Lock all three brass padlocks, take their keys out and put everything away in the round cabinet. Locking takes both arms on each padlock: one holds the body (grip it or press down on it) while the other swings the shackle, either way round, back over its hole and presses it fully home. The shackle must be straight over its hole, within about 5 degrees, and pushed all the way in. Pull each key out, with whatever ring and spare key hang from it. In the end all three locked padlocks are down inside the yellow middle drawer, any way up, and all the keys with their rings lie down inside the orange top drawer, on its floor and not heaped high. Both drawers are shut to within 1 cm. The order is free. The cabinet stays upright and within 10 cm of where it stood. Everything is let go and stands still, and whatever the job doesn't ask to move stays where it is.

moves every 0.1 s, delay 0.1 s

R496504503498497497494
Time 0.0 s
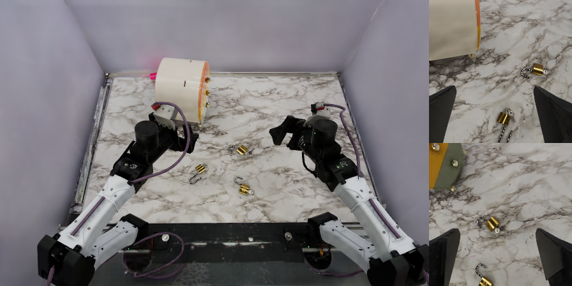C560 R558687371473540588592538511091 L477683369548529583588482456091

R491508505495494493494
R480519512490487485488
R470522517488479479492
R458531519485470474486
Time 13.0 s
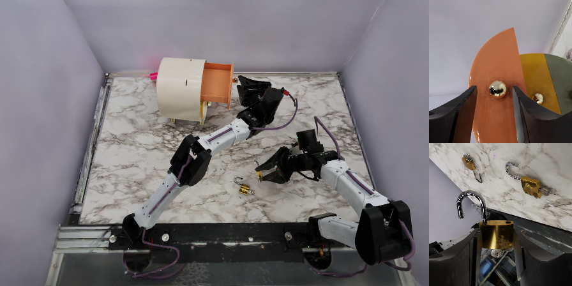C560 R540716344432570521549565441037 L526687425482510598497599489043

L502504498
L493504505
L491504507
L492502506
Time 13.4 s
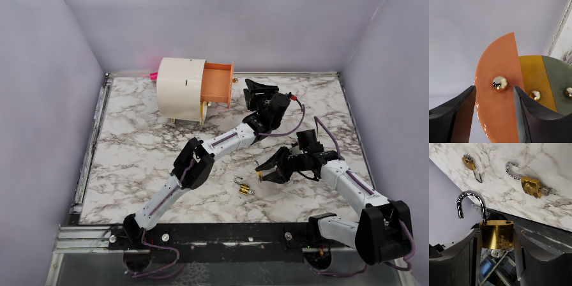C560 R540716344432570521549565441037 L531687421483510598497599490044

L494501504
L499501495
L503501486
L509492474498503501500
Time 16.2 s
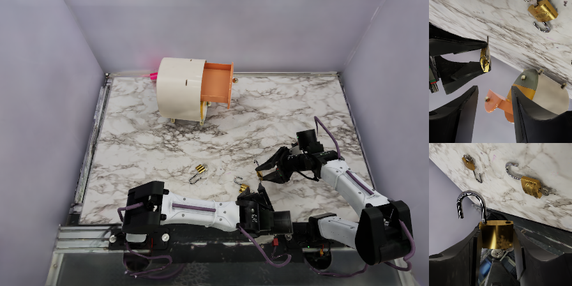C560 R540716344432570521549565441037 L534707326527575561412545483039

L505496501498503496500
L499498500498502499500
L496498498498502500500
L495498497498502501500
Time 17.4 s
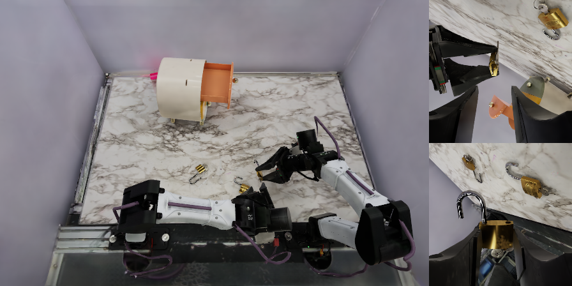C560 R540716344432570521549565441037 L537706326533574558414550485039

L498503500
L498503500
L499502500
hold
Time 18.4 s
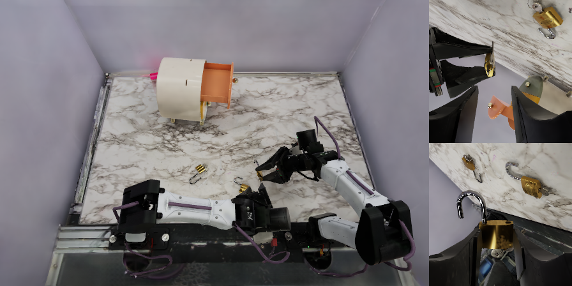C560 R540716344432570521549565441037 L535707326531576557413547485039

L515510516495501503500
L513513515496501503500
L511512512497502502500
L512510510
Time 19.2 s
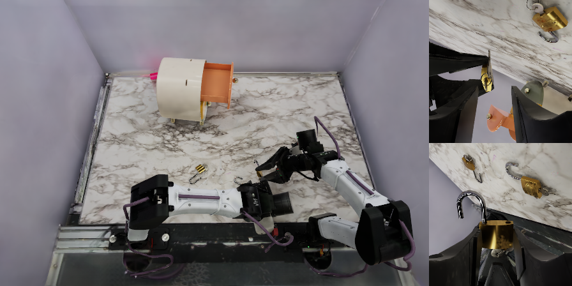C560 R540716344432570521549565441037 L537711333526580553410541483039

L511502502
L510502502
L509502502500500498462
L508502502500500498462
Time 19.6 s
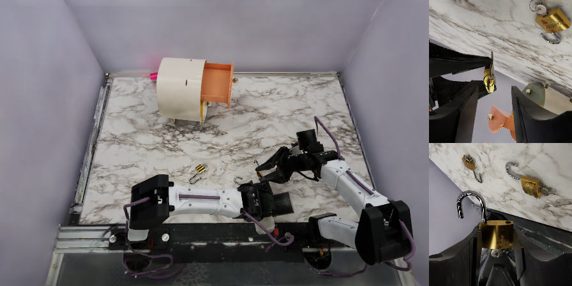C560 R540716344432570521549565441037 L538711333527580553411542483032

L507500501500500498477
hold
hold
hold
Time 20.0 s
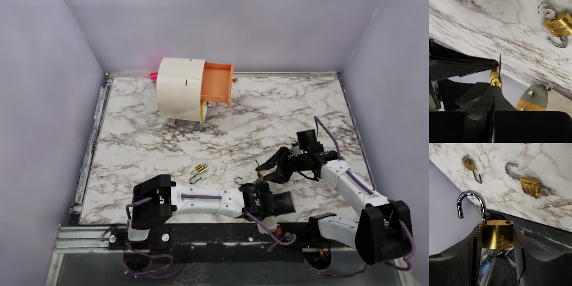C560 R541716344433571521549564441037 L540711334529579554412544484001

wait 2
L499499498
L498498496
L497494492
L496491487
L494485482
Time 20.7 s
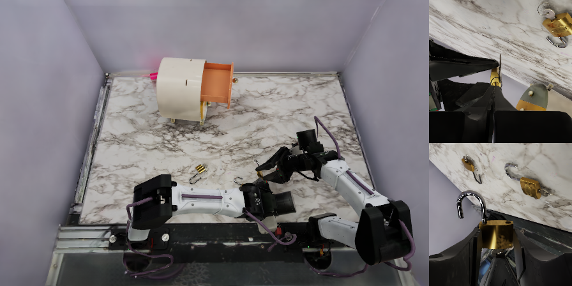C560 R541716344433571521549564441037 L540711334529580553411543483001

L493479476
L493466477500497495500
L492456481499495491500
R498500507504500499490 L491439498498490481500
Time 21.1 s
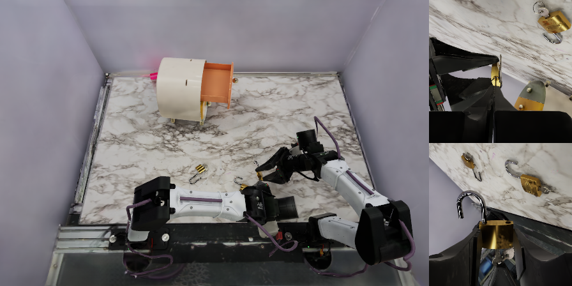C560 R540715344432570520549564441037 L540708330527580553411542482001

R497499511507499499490 L489423514497486474500
R490496527517497498490 L485410528497482467500
R484494541526496496490 L481406538497480464500
R475487555540493493490 L475409540497479463500
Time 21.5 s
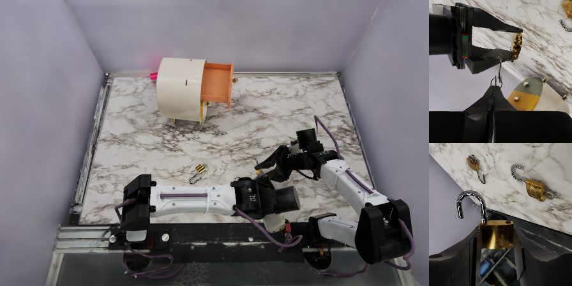C560 R539715347431569524549568446037 L539690333538575555424559472001

R469481565550492491490 L472413538498480464500
R473482562554491484490 L470415534498481463500
R479485557554492478490 L468414532499482461500
R499499539546492468490 L464413531499482460500
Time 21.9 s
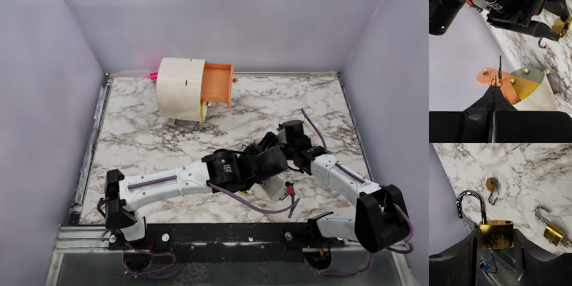C560 R530713360433562541560578481037 L531668346546563562452577458001

R515511524539492460490 L462411530500482458500
R537525505527490453490 L459410529501481456500
R553533488517488447490 L456412528501481456500
R567534473507487446490 L453415526501481454500
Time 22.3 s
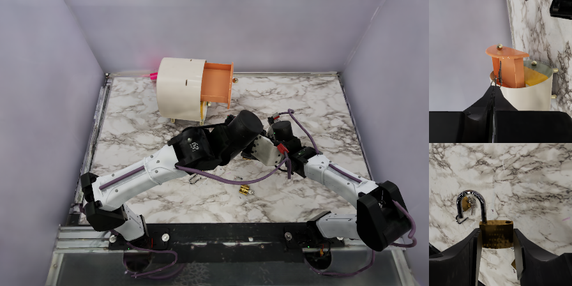C560 R531717363447566553582555513037 L519647358551547572489587451001

R573534463501485446490 L451415526502481453500
R568533463497486454490 L451419529502479450500
R561534465495488460490 L452422532502479448500
R546536473496492471490 L460435542500478446500
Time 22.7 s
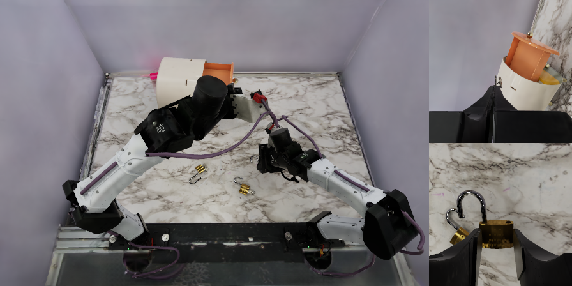C560 R547724355471582549595517527037 L504627369547528584532583454001

R535538479497494478490 L469448550499479446500
R523531488499497486490 L486475562496481451500
R516525496501498490490 L499497569494484456500
R510518501503500493490 L508517569492487462500
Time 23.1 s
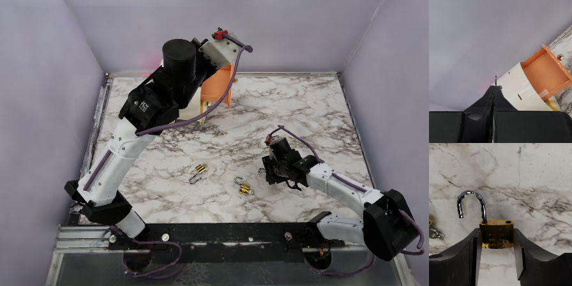C560 R555733348482589543594503533037 L492615387532512594574558467001

R509515503503500494490 L511523566492488466500
R509511502503501494490 L512527560494490469500
R508509502502501494490 L512527556495490472500
R509508500502501494490 L510533552495491475500
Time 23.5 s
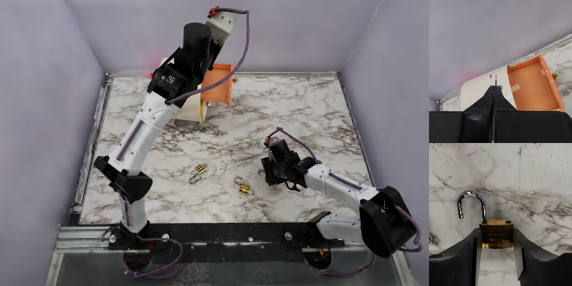C560 R555736349482588543594502534037 L495631410521520596590534473001

R510508499502501494490 L510535551496490477500
R510507499502501494517 L509540548496491479500
R510507499502501494517 L509542546496491480500
R508500499501500495516 L507540541497491482500
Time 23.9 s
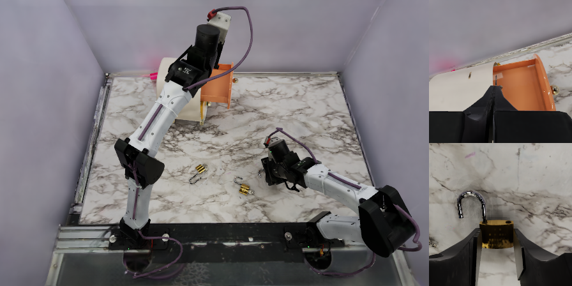C560 R555736349484588544594501533044 L496652426514531594596519480001

R506493499501500496500 L506535537498491483500
R502481495499499498500 L505521528500493485500
R499469490499498499500 L504507521503494487500
R488461479497491500500 L503490512506496489500
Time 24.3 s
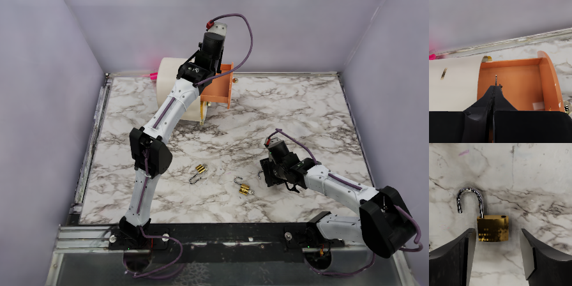C560 R556735349486588545594498534053 L497672437509540591599509487001

R479461467496485500500 L503479506507498491500
R469474457492473498505 L503474504508499492500
R463485453490465496505 L503476503508499493500
R456497466491458495505 L502476504508499494500
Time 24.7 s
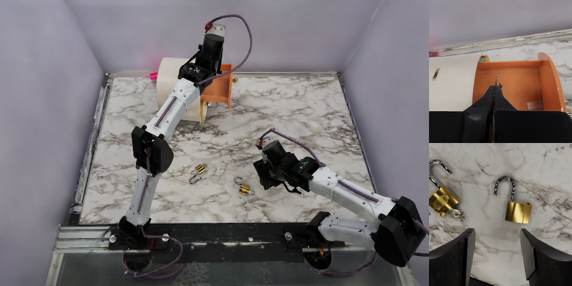C560 R547724342476587543586499552055 L497674438509540591599505488001

R449504480493454495500 L502476503508499494500
R453508494495459497500 L501479502506499495500
R456507502498464500500 L500482500505499497500
R469500504500475503500 L498486499503499498500
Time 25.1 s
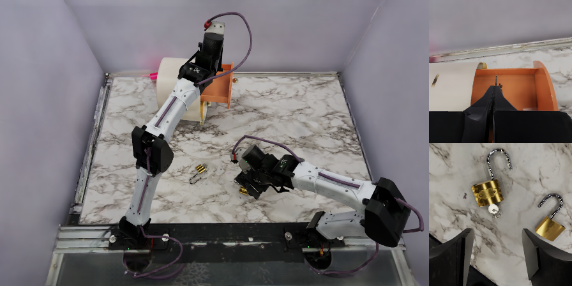C560 R534727336469592524558498581058 L498671439510536593599502489001

R480496503500484504500 L498488498
R488493500500491504500 L498490497
R492493499499495504500 L497490497
R493494499499497503500 L497491497
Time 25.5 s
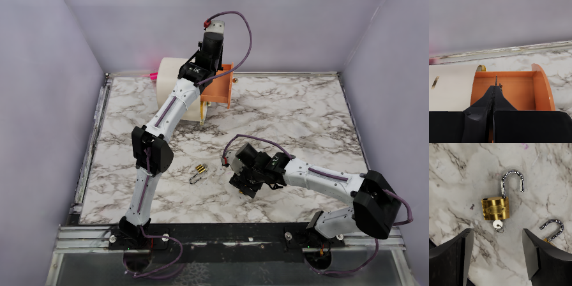C560 R529728337465591520545498589058 L499670440510535593599501489001

R494494499498498503500 L498495498
R495495499
R497496499 L499503500
L500504500
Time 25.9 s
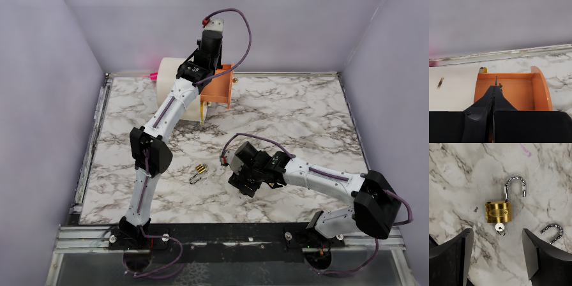C560 R527726337462590519543499590058 L498667439510533594599500490001

R502501499 L500504500
R502501499 L500504500
R503501499 L501504500
R502501499 L501504500
R502501500 L501504500
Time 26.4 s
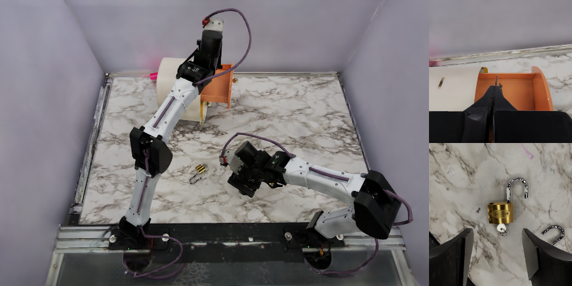C560 R527726337461590518542500591058 L498667439509533594599500490001

L501503500
L501503500
L501503500
L501503500
L500503500
L501503500
L501503501
L501502501
L501502501
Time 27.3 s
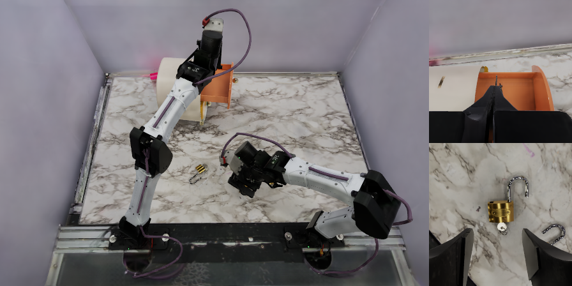C560 R527726337462591517542501591058 L498667439509534594599500490001

L501503501
L501506501
L500506501
L500506501
R500504501 L504509503
R499508502501499500500 L508511505
R499516503501498500500 L513519508
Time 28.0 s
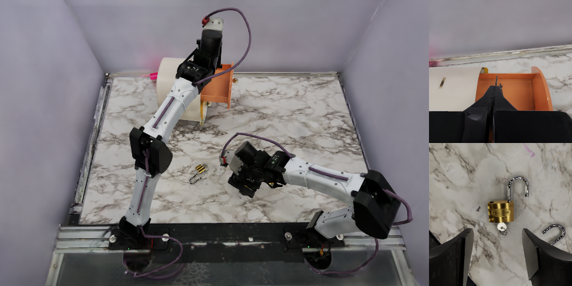C560 R527726337462591517542501591058 L498667439509533594600500490001

R498523504501497500500 L516525511
R500528503501497500500 L517531508
R502529502501497500500 L519531506501501500500
R501525501 L517533503
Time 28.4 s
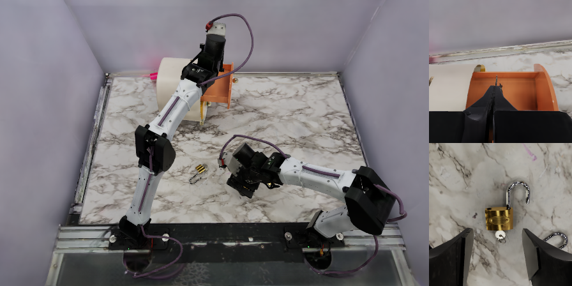C560 R527732337463591517541500591058 L500676441508536593600502491001

R500520501501498502500 L514531501503501498500
R500517500501498502500 L511524501505500497500
R501515500 L509514499506500496500
R501514499 L507513496503501497500
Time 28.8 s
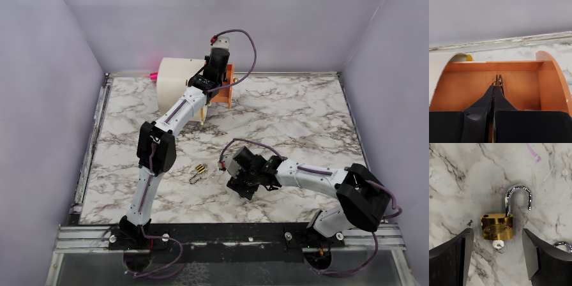C560 R527737338463591517540499592058 L502688443507536593600503491001

R502514498 L506516495
R502513498 L506517494
R503512497 L506518493497502500500
R502510497 L505518493496502501500
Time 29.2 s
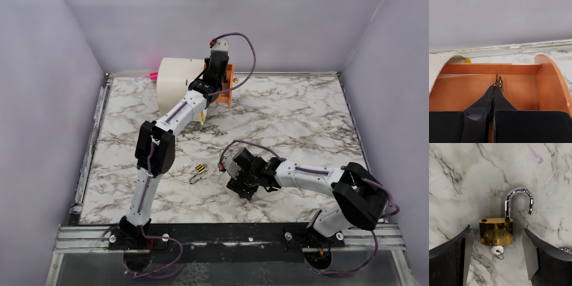C560 R527739338462591517540499592058 L503688443508531595600501492001

R502508497 L505517493496502501500
R503507497 L504517492495502501500
R503507496 L504518492495502501500
R504507496 L504518492495502501523
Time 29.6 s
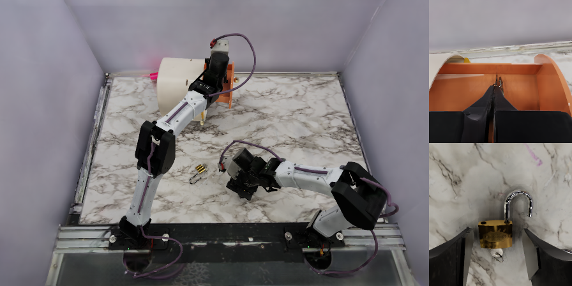C560 R526739338462591518540499592058 L503688443508530595600500492001

R504507496 L504517493495502501523
R504507496 L504514494495502501519
R504507496 L503505496497502501500
R504507496 L503505496497502501500
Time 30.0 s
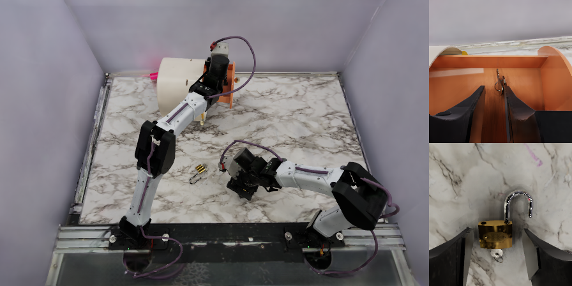C560 R526739338461590517540500592058 L503691443507531595600500492023

R504507496 L503505496497502501500
R504507496 L502505496497502501500
R504507496499500499460 L502499497
R504507496499500499460 L501494497
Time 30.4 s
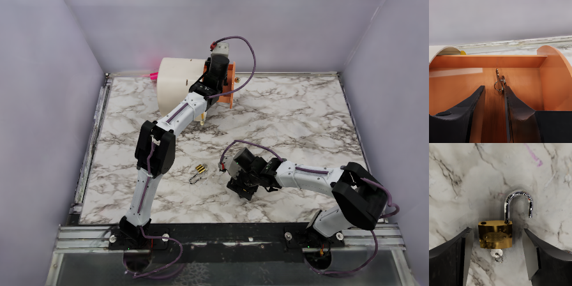C560 R526739338460590517539500592053 L504691442508532594600500491023

R505506496499500498460 L499480495
R506507495499500498464 L497467494
R506501495499500498464 L494449493
R506496495499500498464 L493434493506498498500
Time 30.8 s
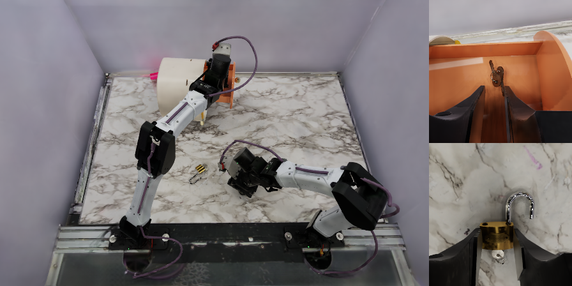C560 R526739339459590518539500592037 L504693439510540591599503488023

R506483496 L495428494509497497500
R505470496 L496427494510497496500
R504459499496506500490 L496436497511497495500
R499450505495512503490 L495445500511496495500
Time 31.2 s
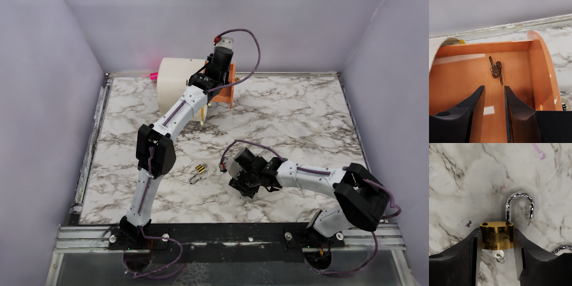C560 R527737337462591515539501592037 L505684435511544589599504486023

R497454511489524506490 L493454504511495495500
R498463511482534508490 L492454506512495494500
R499472513476543510490 L493452509514495494500
R497479513473548511490 L494453509514495494500
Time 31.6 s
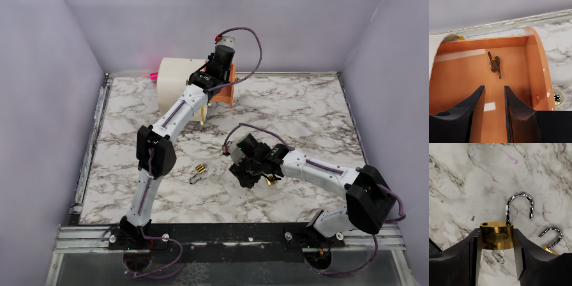C560 R526726342460590517558510581037 L505683433511546588599505485023

R496481516471550511490 L494453510514495494500
R494479518470551513490 L494453510514495494500
R493475522470551514490 L495453508513496493500
R494472524471552515490 L497457504512496493500
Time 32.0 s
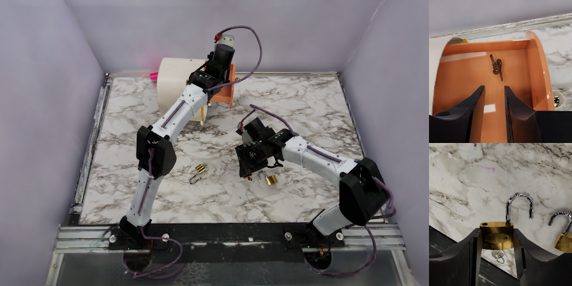C560 R527722350460591514586532539037 L505681434510544589599505487023

R495472526470552515490 L505461491506498489500
R497471527470551515490 L513465480501499486500
R500471530469551516490 L526472460493502482507
R503470532469551516490 L534479443486504479507
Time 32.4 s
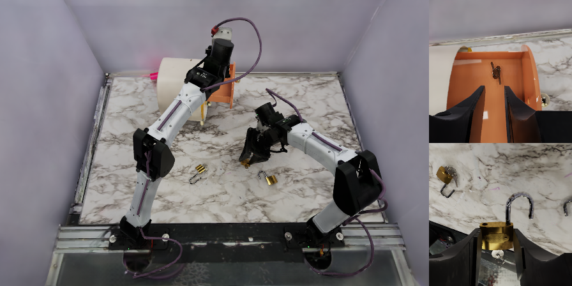C560 R528717360456589513587546483037 L506671431511539591599497490024

R506469533469551517490 L539495430477507479507
R509469535468550518490 L539508424471509480500
R513469536468550519490 L536524421466510482500
R516469537468550519490 L533538419461511485500
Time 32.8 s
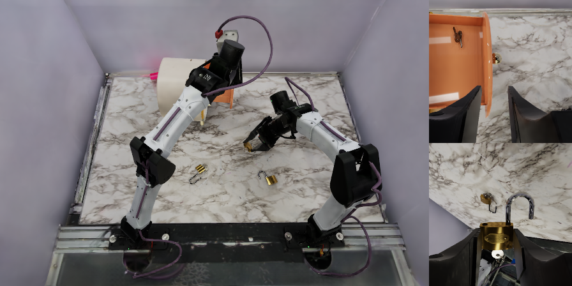C560 R533712372451586514559544433037 L517666411525551582596477486031

R517471532470545519490 L530543424461510488500
R516471528473540518490 L528546430463509491500
R510476518479529515490 L524547447470507494500
R505480511484520512490 L521546462476505496500
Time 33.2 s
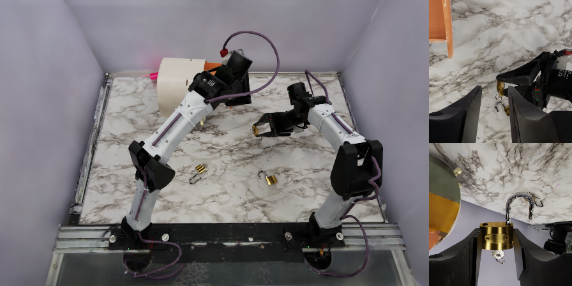C560 R540707384446583517517530406037 L526674390538571560591461488031

R498484504489511509490 L516534479485503497500
R495485500493506507490 L513523491492502497500
R495486499495503506490 L510514497496501497500
R496487498497502505490 L509509500498501497500
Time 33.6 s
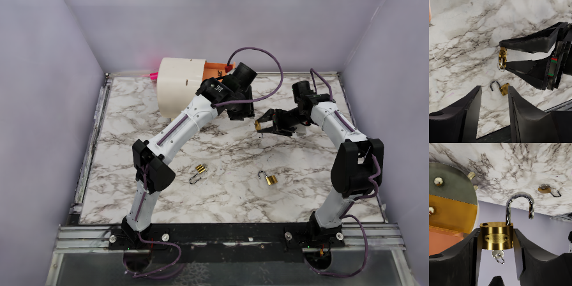C560 R542706386444581516503521402037 L529684383539579547591459492031

R496487499498501505490 L508504501499501497500
R496487499498501504490 L508503501499502497500
R497488499499501504490 L508503501499502497500
R498492499 L507503501500502497500
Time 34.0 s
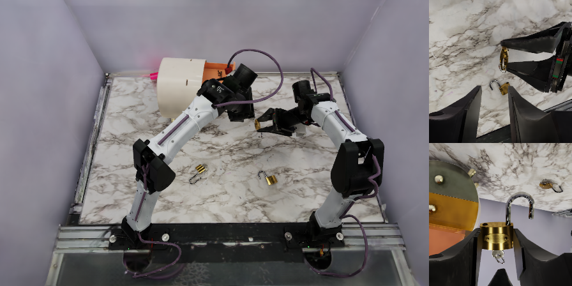C560 R541704386442580515502520402037 L529685383539579547591459493031

R499496498 L506503502
R500498498 L504504502
R500499499 L502502501
hold
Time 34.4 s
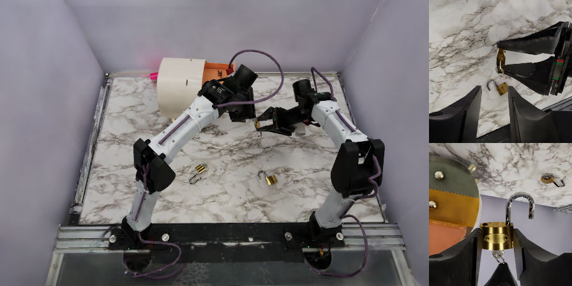C560 R541703386441579515501519402037 L531685383542578546590457492031

hold
hold
hold
hold
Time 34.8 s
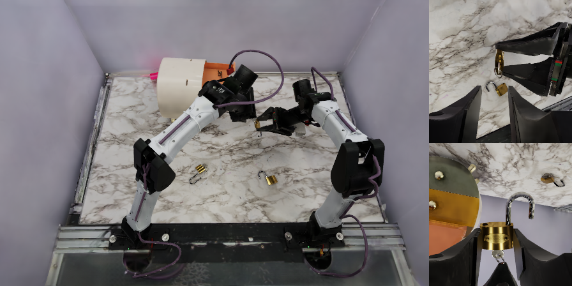C560 R540703386441579515501519402037 L531686383542578546590456492031

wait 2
L501502501
L503505502500499500500
L508511504
L512517506499498500500
L515521507
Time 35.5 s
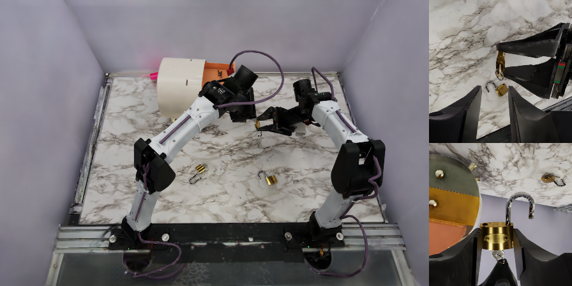C560 R541702386440579515501519402037 L532686383543578546589456492031

L516527509
L515532509
L513537510498498502500
L511535508498498503500
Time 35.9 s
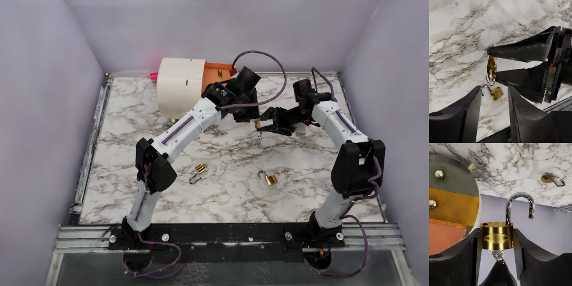C560 R541702385441579515501519402037 L535688384544576547588454492031

L509529508499498502500
L508523508499498502500
L506521507499498503500
L504519506499498503500
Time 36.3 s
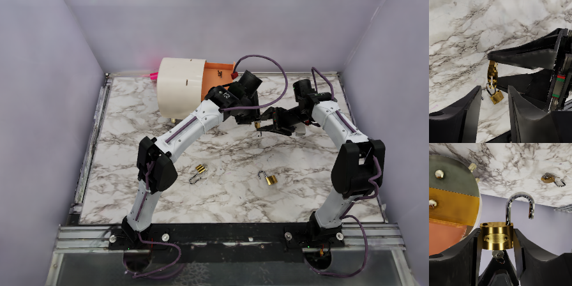C560 R541702386440579515501519402037 L536691384545576547588453492031

L504519506499498503500
L504519505499498503469
L504519505498498503469
L503518504498499503481
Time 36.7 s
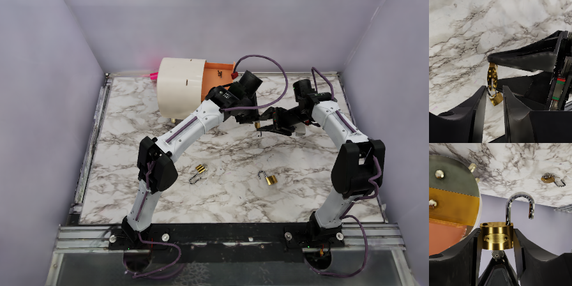C560 R541703386441579515500519402037 L536692385544576548588454493013

R498499499 L504514501
R496496499 L501511500
R495495498 L499509500
R494495498500498502490 L499509499
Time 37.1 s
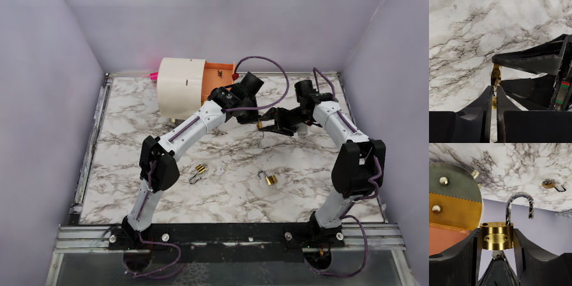C560 R543704386443581516499519402037 L538693386543576548588454494006

R494495498500498502490 L499508499
R494495498500498502490 L498507499
R494495498500498502490 L497505499
R494495498500498502490 L494500498
R495495498 L491494496
R495495498 L487486495
R496495500 L484477494
